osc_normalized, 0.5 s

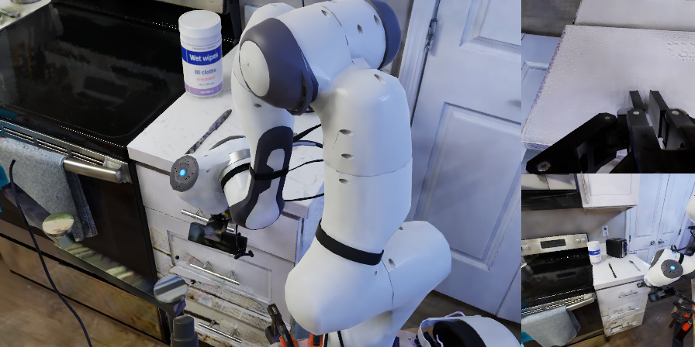R 421 105 -99, 36 -45 -82, 60 79 -17, 12. Camera -460 228 840, 74 -11 -66, -14 -99 1

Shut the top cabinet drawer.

[0.002, 0.002, -0.001, 0.000, 0.000, 0.000, 0.73]
